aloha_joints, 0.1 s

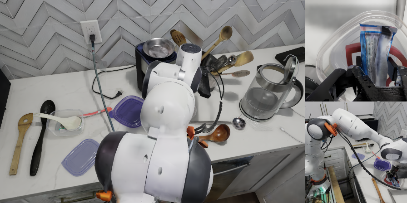R joints -32 17 -1 -104 3 124 -104, 539 -350 56, 2 0 -100, -93 37 -2, 43. Camera -1 -39 865, 59 -20 -78, -31 -95 0
[-0.563, 0.302, -0.021, -1.817, 0.046, 2.170, -1.808, 0.49]

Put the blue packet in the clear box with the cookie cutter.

[-0.563, 0.302, -0.022, -1.817, 0.046, 2.170, -1.805, 0.60]
